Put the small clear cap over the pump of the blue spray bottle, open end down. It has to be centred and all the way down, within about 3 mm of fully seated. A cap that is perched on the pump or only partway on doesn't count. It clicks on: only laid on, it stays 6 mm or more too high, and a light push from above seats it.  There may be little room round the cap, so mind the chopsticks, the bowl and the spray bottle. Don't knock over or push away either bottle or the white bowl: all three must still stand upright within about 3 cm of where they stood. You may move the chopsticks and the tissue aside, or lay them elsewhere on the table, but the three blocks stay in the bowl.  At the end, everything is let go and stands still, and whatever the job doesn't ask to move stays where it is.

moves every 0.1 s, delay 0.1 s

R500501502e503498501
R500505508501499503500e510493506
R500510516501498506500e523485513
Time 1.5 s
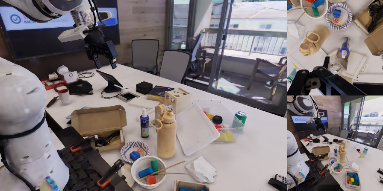C526 R463553409524597505420516558087e389467302

R500518527502498509500e538476523
R501527537503498513500e553469535
R504536545502498515500e566465550
R508547549500500516500e574465566
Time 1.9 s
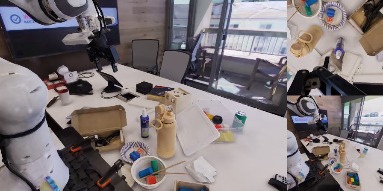C526 R462558413517598508419510557087e397463306

R514559550498501516500e578470582
R520571548496503514500e578478595
R527583542494505511500e574489606
R534592534492506507500e566502612
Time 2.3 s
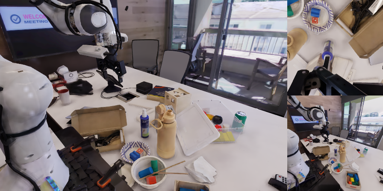C526 R465574424503600508419498558087e415456324

R540597524490506503500e556514615
R544597515489506499500e545525612
R548593506489505495500e534534606
R550584499489504492500e522539597
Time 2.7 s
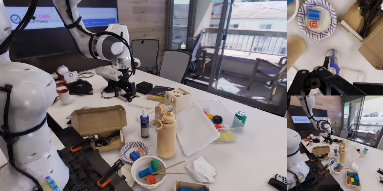C526 R474601427499600498422500563087e431457352

R550573495490502490500e512541585
R547559495492501489500e505540571
R541544496494500490500e501534555
R531529500496500493500e499526539
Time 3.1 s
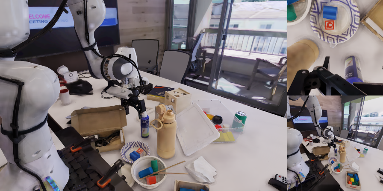C526 R487623423506599488424512564087e436467374

R520515504498500495500e498516523
R513505507500500497500
R508500508
R507498507
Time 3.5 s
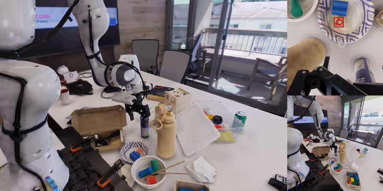C526 R491628422510598485425518563087e437472382

R506499506
R505499505
R504500504
R503501503
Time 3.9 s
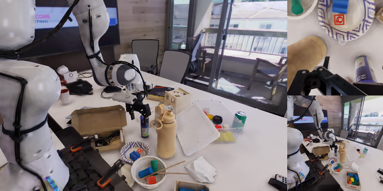C526 R492628423511598485425518564087e436472382

R502501502
hold
hold
hold
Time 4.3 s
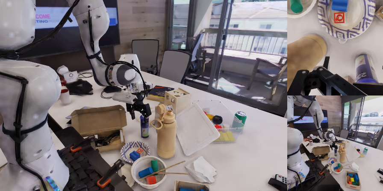C526 R493628423512598486425518564087e436473383

hold
hold
R503513497500499501464
R506526495500499502464
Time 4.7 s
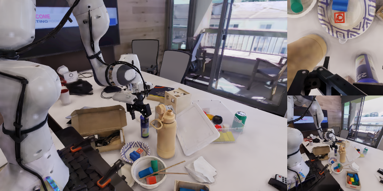C526 R493628423512598486425518564086e437473383

R510539493499499502466
R513548493499500503477
R514549495500500502487
R513547497
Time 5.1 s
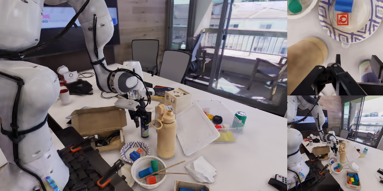C526 R496637420511598485425518563052e440479388

R510538500
R507530502
R503518504
R501509505
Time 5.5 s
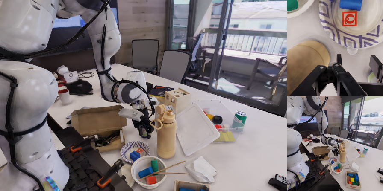C526 R499648418511598484424519563050e446487394

R499503505
R498501505
R497500504
R497500503
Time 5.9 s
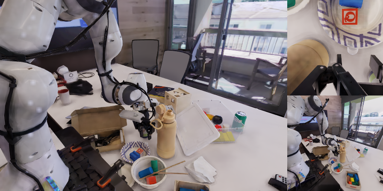C526 R500650419511598484424518563050e447489394

R498499501
hold
R499498500
R499498500
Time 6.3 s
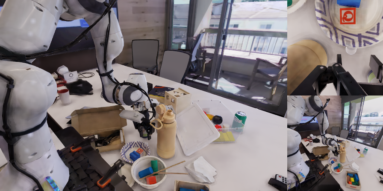C526 R499650420509598485424517563051e448489394

R499498500
R499498500
R499498500
R499498500
R499498499
R499499499
R499499498
R499499498
R499499498
R501508497
R503517497
R504524496
R506530496
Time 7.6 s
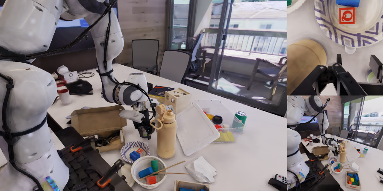C526 R499651420509599486424516563051e449489394

R507532498
R508532501
R507529502
R507526503
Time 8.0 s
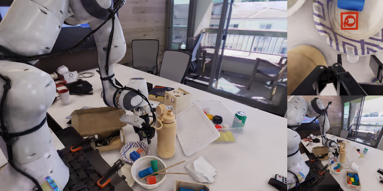C526 R499656418508599485424516563051e452493395

R507521504
R507516504
R506513505
R506511505
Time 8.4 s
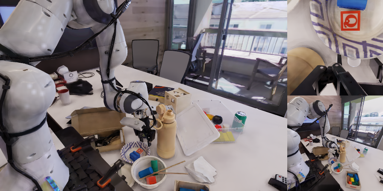C526 R499660417509598485424516563051e453496397

R505510504
R505510504
R504510503
R503508502
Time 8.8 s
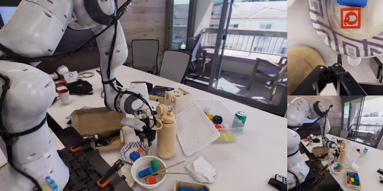C526 R500661418509599485424516563051e453497397

R502505501
hold
hold
R500497500
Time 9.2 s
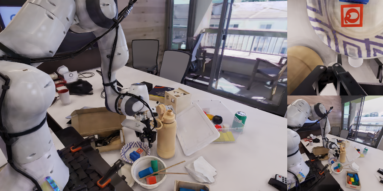C526 R501663418510598485424517563051e454499398

R499497500
R499497499
R499497499
R499497499
R499497499
R499497499
R499497499
R499498499500500500489
R498498498500500501489
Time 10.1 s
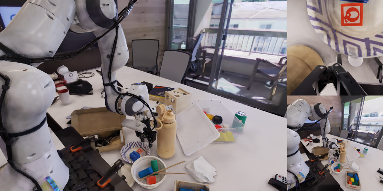C526 R501663419510598486424517563049e454499398

R498499498500500501483
R498499498499500501492
R497499498499500500493
R497499498
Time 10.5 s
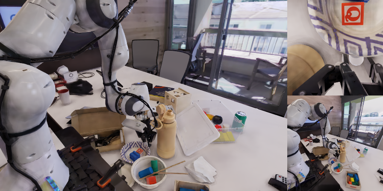C526 R501663419509599486424516563031e454499398

R497499498
R497499498
R497499499
R498499499
hold
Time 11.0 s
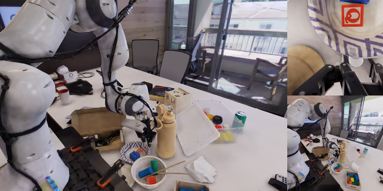C526 R501662418509599486424516563031e454499398

hold
R500500499500501500468
R501500499500501500468
R502500499500501500471
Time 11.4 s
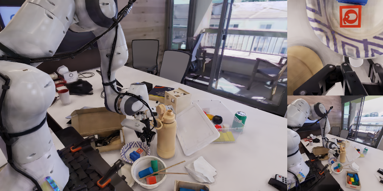C526 R500662419509599486424516563026e454499398

R501501498499501500475
R501502498500501500475
R501502500500501500475
R501501501
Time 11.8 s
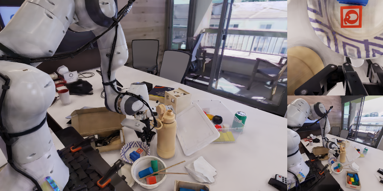C526 R500662418509598485424516563024e453498398

R501501501
R501501501
R501501501
R501501501
R501501501
R501501501
R501501501
R501501501
R501501501
R501501501
R501501501
R501501501
R501501501
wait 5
R502501503502500498490
R503500505504500497490
R505499508507500495490
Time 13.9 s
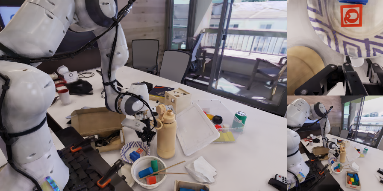C526 R501662418509599486425516564024e454499398

R505499509508500494490
R502498507508500495490
R499496505507500496490
R497491503506500497490
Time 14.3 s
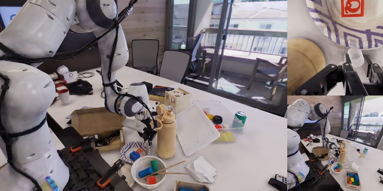C526 R503662421514599491425516564024e454499398

R496487502505500497490
R495480501504500498490
R493473501504500499490
R491462501
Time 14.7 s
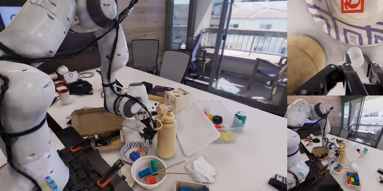C526 R504661422516599494426516565024e454498398

R488453500502500500490
R485443497499499501490
R481436494497499502490
R479428494496499503490
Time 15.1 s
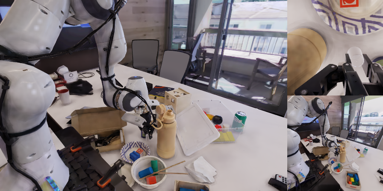C526 R504651424516599495426515566024e451491394

R477423495496499504490
R479417496497499505490
R481412497498499505490
R484411503498499505490
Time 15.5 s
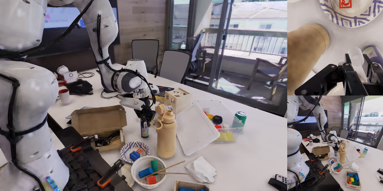C526 R502631426512599492425515565024e442477385

R486411508499499505490
R489427523500499506490
R494442537501499506490
R498472538500499504490
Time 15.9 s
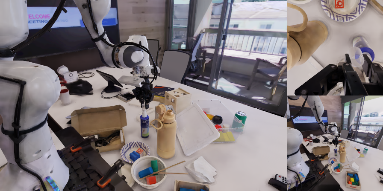C526 R500607432506599492425510565024e437466372

R499497537499499504490
R498515525499499503490
R500524515
R502521506
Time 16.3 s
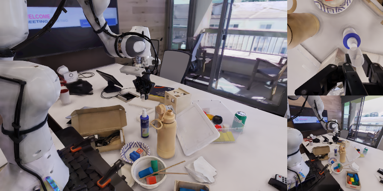C526 R499602441502600492425507566024e436466373

R503513503
R503506503
R502502504
R501501504
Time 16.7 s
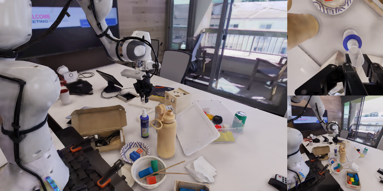C526 R499607442502600490425508566024e437468377

R501501503
R501501502
hold
hold
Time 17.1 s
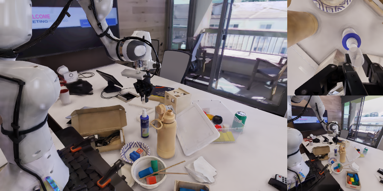C526 R499606443502600491424507564024e437469376

hold
hold
hold
hold
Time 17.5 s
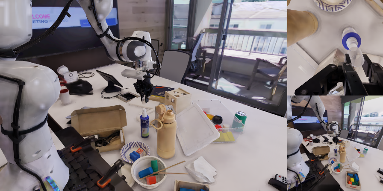C526 R499607443502600492424507564024e437469377

hold
R499509498
R498518497
R499522498
R499523499
R499516499
R500508500
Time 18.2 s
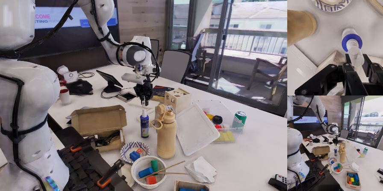C526 R499612443502600491424507564024e438471380

R500502500
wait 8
R500502501
R500505502
R500505502
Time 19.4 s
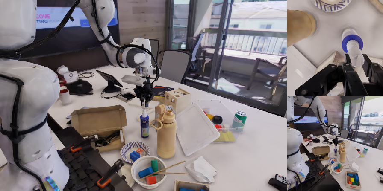C526 R499614443502600492424507564024e439472381

R501507502
R502509502
R503512501
R503513501
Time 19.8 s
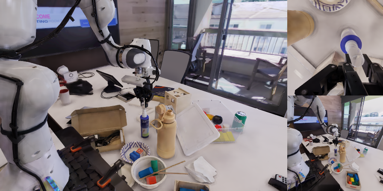C526 R499615443501600492424506564024e439472381

R503511501
R503509501
R503506502
R503505502
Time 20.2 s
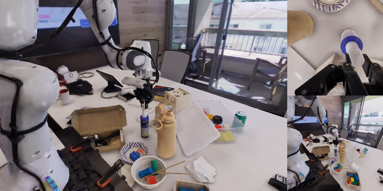C526 R499617443501600492424506564024e439473382

R503504502
R502504501
R502504501
R501503500
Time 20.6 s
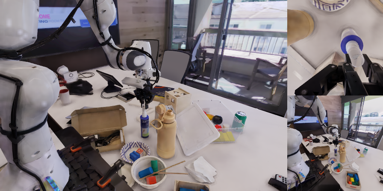C526 R499617443502600492424507564024e439474383

R501502500
hold
hold
hold
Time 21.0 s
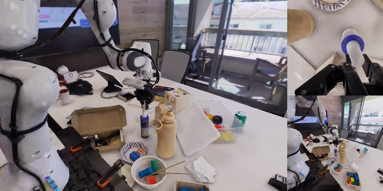C526 R500618443502600491424507564024e440474384

hold
R499503500
R499507499
R499510499
R499512499
R500512499
R500512500
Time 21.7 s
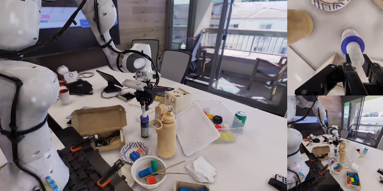C526 R499620443502600491424507564024e440475385

R501511500
R501511500
R500509500
R500508500
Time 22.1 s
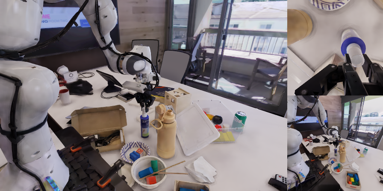C526 R499622443502600492424507564024e440476386

R500506500
R501504500
R500504499
R500504499
R500504499
R500504499
R500504499
R500504499
R500504499
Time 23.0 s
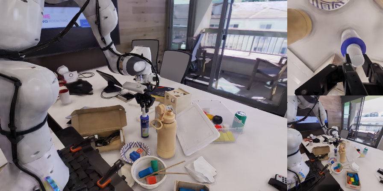C526 R499623443502600492424507564024e441477386

R500504499
R500504499
R500502499499500500518
R500500499499500500518
R500498499499500500522
R500494500500500500515
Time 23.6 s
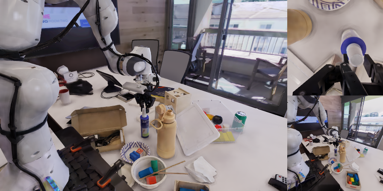C526 R499624443502600491424507564035e441477386

R500479502500500499505
R500466503
R499451502500500500514
R497439499499500500514
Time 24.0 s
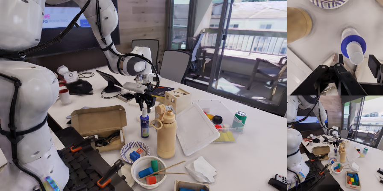C526 R500623444502600492424507564046e441477386

R495432496499500500534
R494430494498501500525
R492446492498502500517
R492463490497502500507
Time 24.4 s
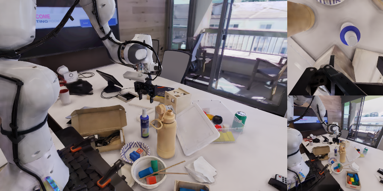C526 R501608447502600494423505563076e439471380

R493478488497502500500
R494487487496502499500
R494489487496502499500
R494489488497502499500
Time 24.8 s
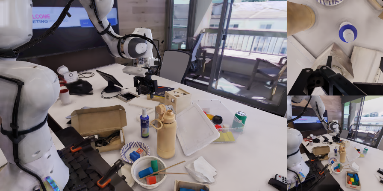C526 R501604447502600494423505563080e438469376

R494489490
R494490493
R496493494
R498496497
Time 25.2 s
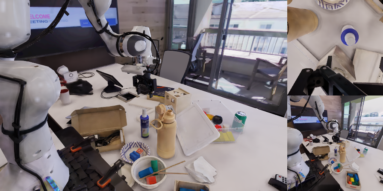C526 R500601445502600491424507564080e436467375

hold
hold
R501502501
R501502502
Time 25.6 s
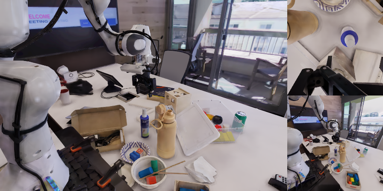C526 R499600444502600492424507565080e436466373

R501502502
R501502502
R501502502
R501502502
R502502502
R502502502
R502502502
R502502502
R502502502
R502501502
R502500503
R502500503
R502500503
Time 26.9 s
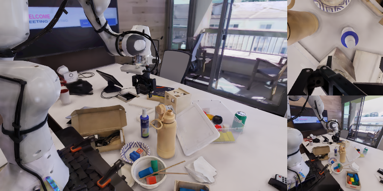C526 R499601443502600491424507565080e436467374

R501500502
hold
hold
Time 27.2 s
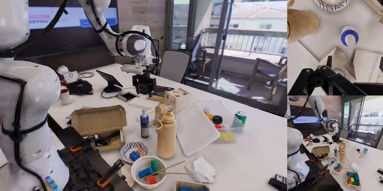C526 R499601444502600492424507565080e436467374

done
